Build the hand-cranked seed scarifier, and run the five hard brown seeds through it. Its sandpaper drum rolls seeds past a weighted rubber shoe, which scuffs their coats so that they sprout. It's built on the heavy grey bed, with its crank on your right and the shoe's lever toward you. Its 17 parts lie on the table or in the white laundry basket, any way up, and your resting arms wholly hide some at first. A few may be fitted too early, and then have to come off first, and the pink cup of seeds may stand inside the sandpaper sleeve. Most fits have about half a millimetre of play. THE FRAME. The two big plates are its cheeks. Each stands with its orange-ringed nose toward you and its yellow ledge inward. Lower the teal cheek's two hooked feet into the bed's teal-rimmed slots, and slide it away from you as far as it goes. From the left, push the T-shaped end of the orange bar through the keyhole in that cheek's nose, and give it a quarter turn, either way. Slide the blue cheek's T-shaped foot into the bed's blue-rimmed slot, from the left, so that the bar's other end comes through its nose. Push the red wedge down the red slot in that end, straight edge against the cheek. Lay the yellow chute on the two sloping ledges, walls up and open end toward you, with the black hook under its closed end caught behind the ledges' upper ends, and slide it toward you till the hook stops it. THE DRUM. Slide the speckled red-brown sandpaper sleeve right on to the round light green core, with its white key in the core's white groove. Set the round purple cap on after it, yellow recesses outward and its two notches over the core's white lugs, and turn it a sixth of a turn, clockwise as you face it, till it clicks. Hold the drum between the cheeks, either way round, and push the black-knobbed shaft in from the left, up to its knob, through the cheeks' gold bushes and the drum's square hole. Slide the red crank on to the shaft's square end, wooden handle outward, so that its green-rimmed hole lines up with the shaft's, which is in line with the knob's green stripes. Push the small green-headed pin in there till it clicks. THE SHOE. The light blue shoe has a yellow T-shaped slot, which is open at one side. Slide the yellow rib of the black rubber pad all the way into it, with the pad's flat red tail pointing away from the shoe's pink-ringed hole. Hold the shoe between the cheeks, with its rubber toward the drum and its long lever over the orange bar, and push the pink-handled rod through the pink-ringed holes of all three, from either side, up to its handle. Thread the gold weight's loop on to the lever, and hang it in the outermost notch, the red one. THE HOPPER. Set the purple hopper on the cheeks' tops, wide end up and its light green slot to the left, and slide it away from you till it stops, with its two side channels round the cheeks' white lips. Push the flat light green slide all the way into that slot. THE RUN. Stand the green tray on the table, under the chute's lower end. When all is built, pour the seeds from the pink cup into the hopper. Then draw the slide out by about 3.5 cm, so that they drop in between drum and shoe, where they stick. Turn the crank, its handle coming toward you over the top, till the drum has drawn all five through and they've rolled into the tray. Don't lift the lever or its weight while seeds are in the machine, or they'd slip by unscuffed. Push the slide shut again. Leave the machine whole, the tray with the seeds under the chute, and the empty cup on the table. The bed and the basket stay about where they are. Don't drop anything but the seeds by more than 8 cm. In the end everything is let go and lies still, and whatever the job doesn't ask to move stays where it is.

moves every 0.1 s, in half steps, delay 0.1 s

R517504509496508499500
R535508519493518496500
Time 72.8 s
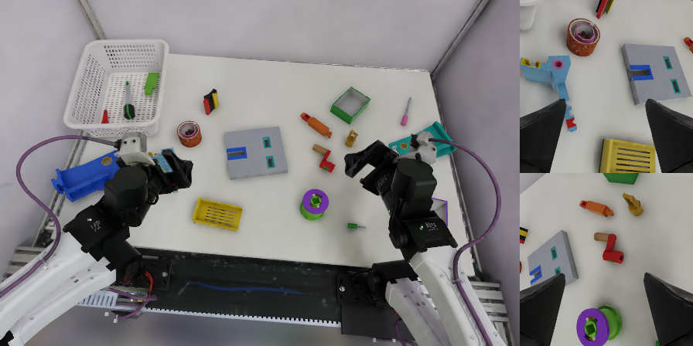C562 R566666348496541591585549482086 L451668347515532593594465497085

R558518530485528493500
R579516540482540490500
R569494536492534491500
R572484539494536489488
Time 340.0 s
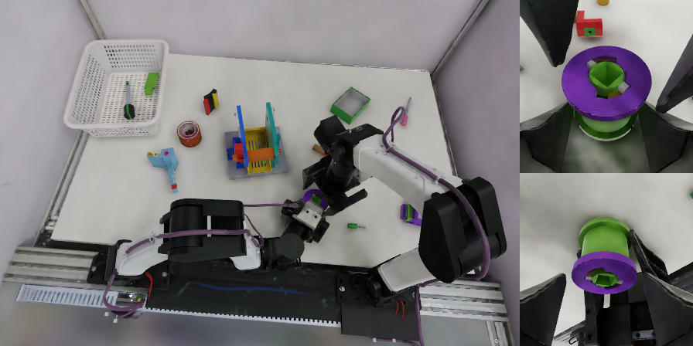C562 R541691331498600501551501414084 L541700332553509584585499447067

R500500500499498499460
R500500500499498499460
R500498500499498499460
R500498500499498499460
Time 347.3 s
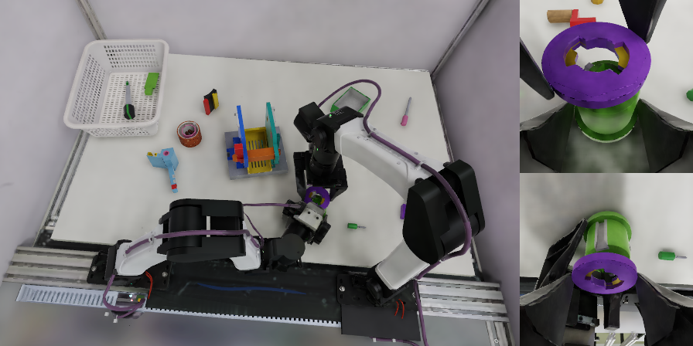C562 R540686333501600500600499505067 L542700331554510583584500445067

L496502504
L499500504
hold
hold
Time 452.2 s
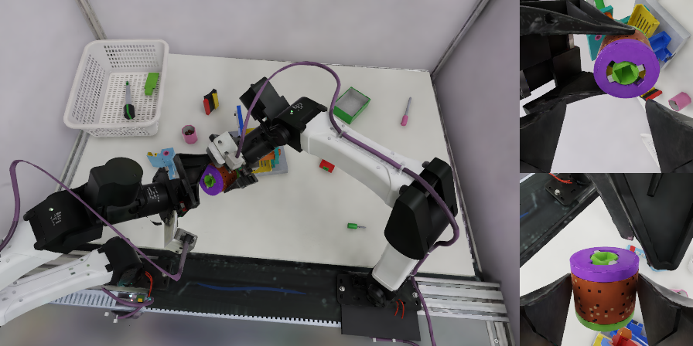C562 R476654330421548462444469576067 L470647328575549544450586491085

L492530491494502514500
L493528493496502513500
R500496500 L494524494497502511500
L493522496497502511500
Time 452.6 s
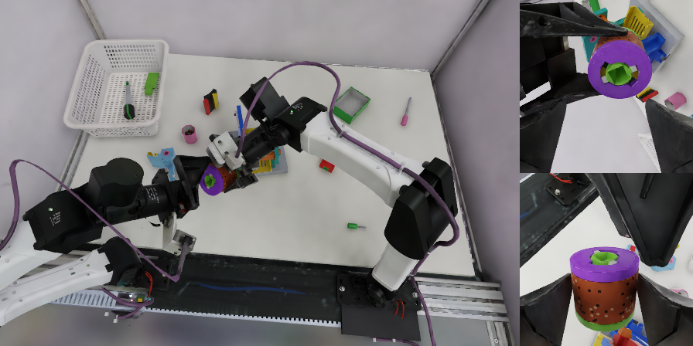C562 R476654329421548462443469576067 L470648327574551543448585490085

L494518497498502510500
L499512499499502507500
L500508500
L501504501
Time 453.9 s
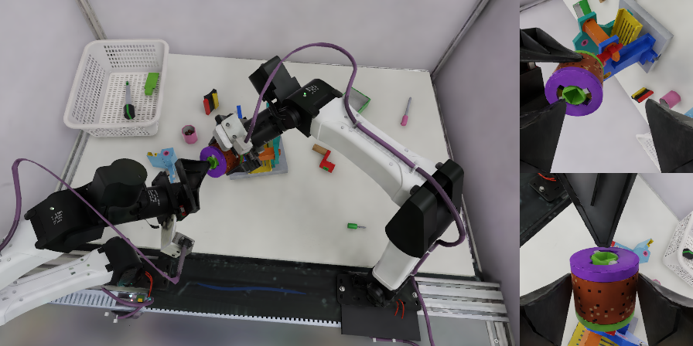C562 R480639339416547471449455573067 L469650327572555541444582489085

R575398550534510506490
R580402545535510502490
R586418545534516497490
R587424543534520492490
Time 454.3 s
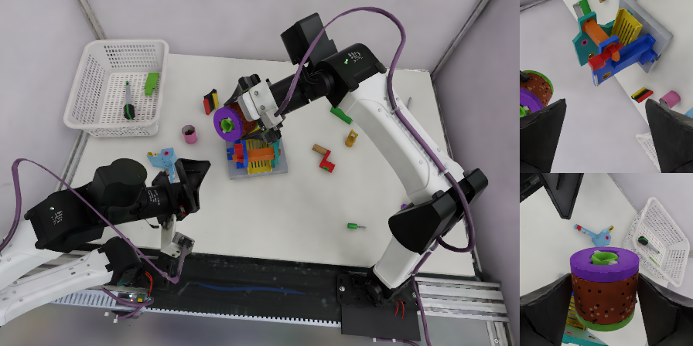C562 R489619347412545484456439566067 L469650327572555541444582489085

R576458549527524485490
R566482553520528480490
R543520564510534476490
R529548578502540473490
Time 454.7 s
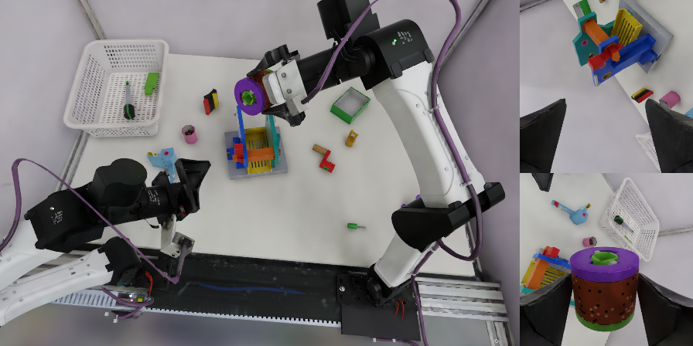C562 R499610353413548499461431561067 L469650327573555541444582489085

R510572591496546473490
R498584600490552476490
R491580590490544482490
R482588590489546483490
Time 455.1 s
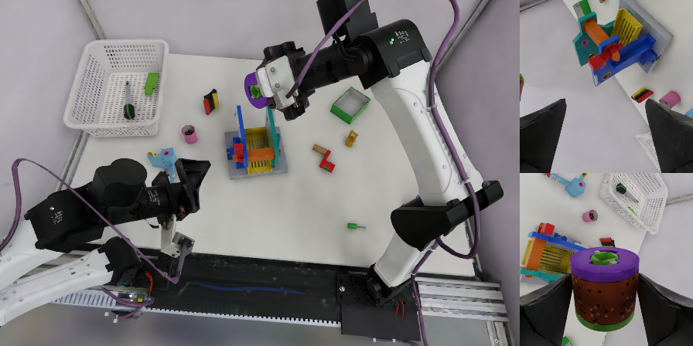C562 R500617361419558512465437569067 L469650327573555541444582489085

R479588590489548486490
R482574579493544490490
R481576580494546491490
R481576580496550493490
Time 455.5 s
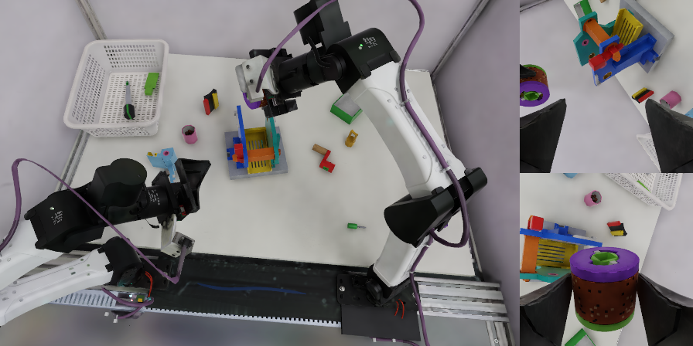C562 R498627368425563521473443578067 L469650327573555541444582490085

R485560571497542494490
R484562566499540496490
R487560561500538497490
R490556555501534499490
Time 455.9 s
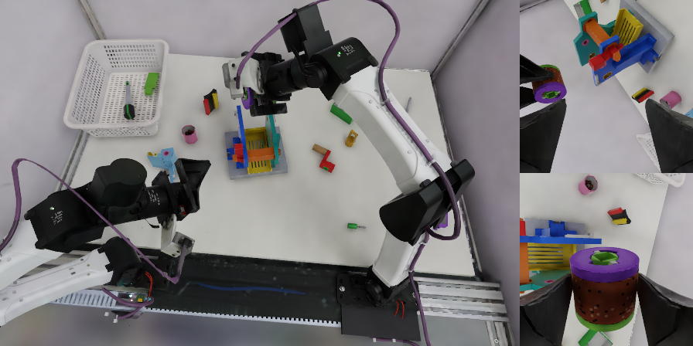C562 R496634374430566529484446583067 L469650327573555541444582490085

R488552548503528497490
R490544544504522499490
R493542541506520500490
R494542537504516499490
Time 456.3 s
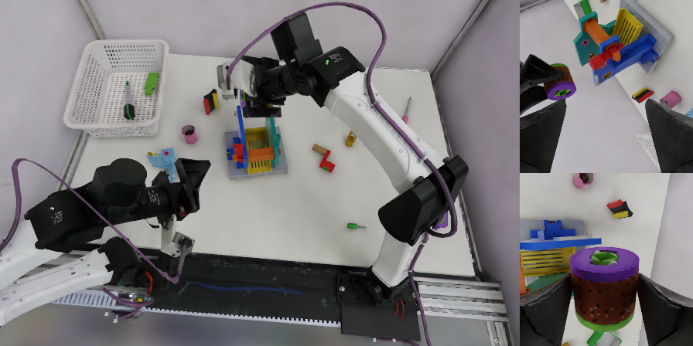C562 R495639376433566533489447584067 L469650327573555541444582490085

R495540532504514499490
R494532528507512499490
R494534528507512499490
R494534525506512497490
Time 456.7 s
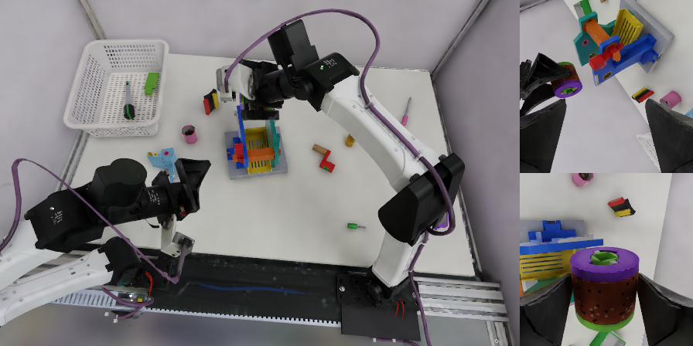C562 R494643377434567533490448585067 L469650327573555541444582490085

R497524525507512499490
R497516525508512500490
R500514525506512500490
R501512524506510500490
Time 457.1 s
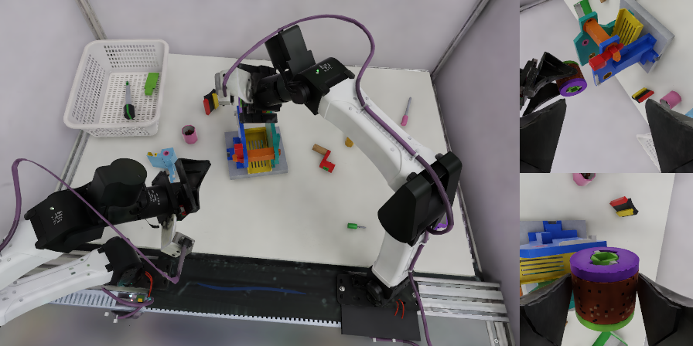C562 R494645377434567534491448585067 L469650327573555541444582490085

R501508524507510499490
R500508523507510499490
R501510521506510500490
R500510514503508500490
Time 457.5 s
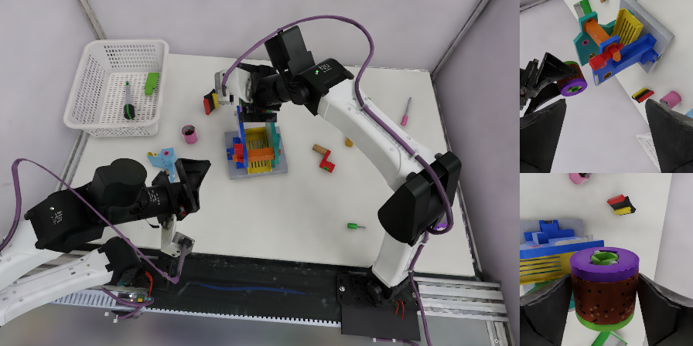C562 R494645378435566537493446584067 L469650327573555541444582490085

R498508510
R497502506
R497500503
hold
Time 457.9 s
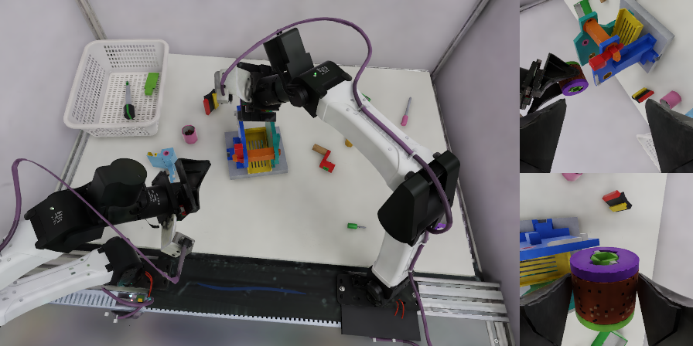C562 R494645380436566539495445583067 L469650327573555541444582490085

R499504499
R499504499
hold
hold
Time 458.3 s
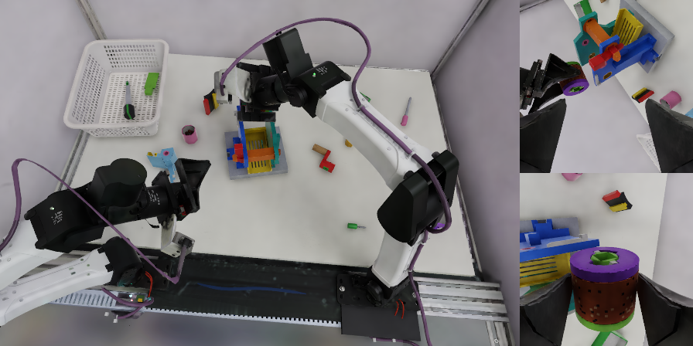C562 R494646380436566539495446584067 L469650327573555541444582490085

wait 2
R500506497
R499514499501498499490
R499514499
R501516499
R501512501
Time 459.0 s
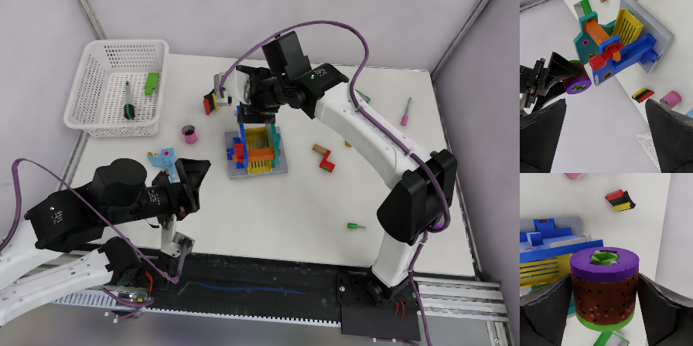C562 R494648379436567538494447584067 L469650327573555541444582490085

R503508503
R503502503
R503496503
R508496503
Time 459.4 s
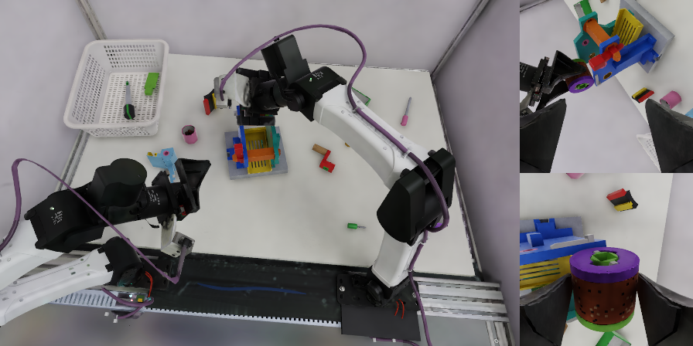C562 R494650380436567539495446584067 L469650327573555541444582490085

R514498503
R514498503
R514498500
R516498499
R516498499
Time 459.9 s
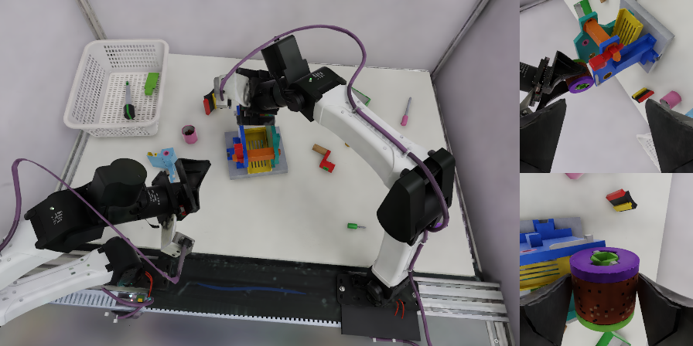C562 R493650380436566539495446584067 L469650327573555541444582490085

R516498499
R516498499
R514498497
R513498499
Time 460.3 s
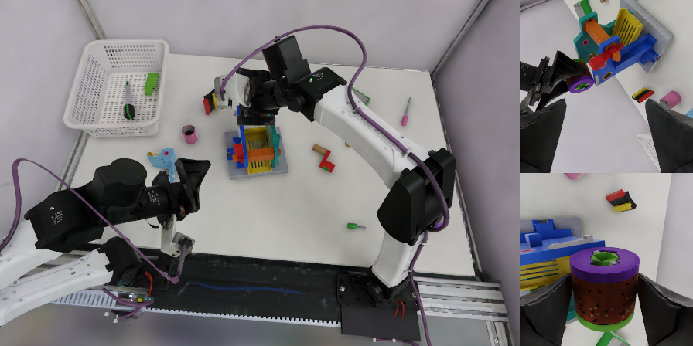C562 R494650380435566538494445584067 L469650327573555541444582490085

R513496499
R510498499
R509498497
R507498496
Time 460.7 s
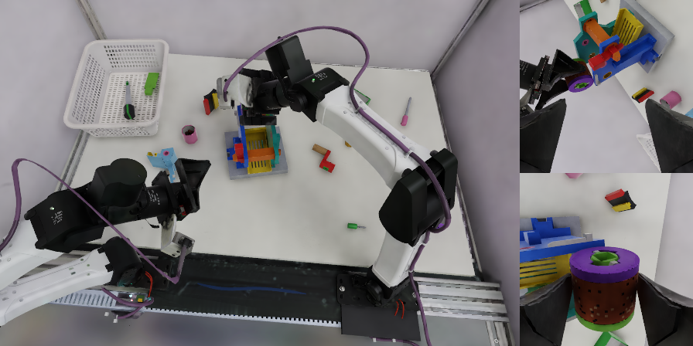C562 R495650380435566538494445583067 L469650327573555541444582490085

R504498496
R503498497
hold
R499494501
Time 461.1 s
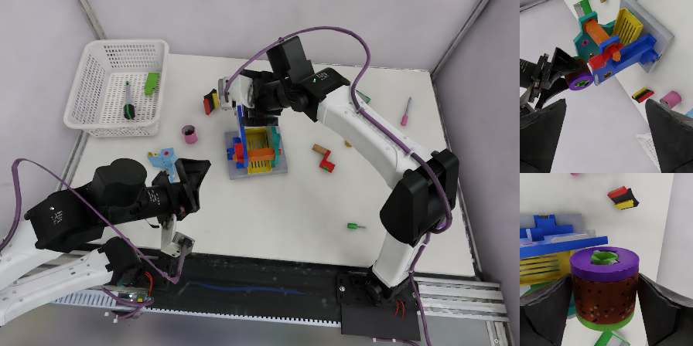C562 R495651380436567538493446584067 L469650327573555541444582490085

R499492501
R499492501
R499492501
R499492501
R499494501
R500496500
R501500499500500500490
R503498500
R503496500499502501490
R503496500
R504496501
R501498501
R501502501496502501490
R501504501
R501508501493500501490
R499510501492500500490
R499512501490500501490
R499512501490500501490
R497514503492500500490
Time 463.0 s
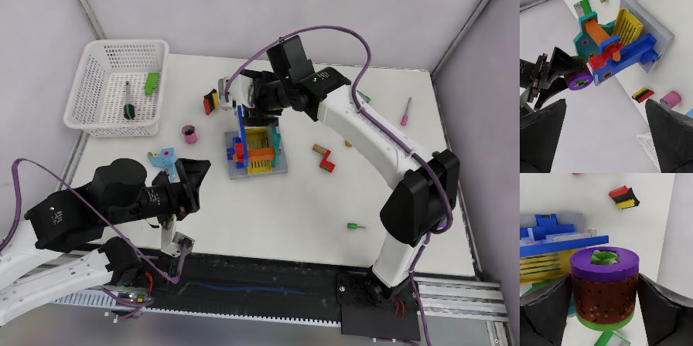C562 R496650379436567537493447584067 L469650327573555541444582490085

R496514504493500501490
R497514506493502501490
R497514506493502501490
R497514506493502501490
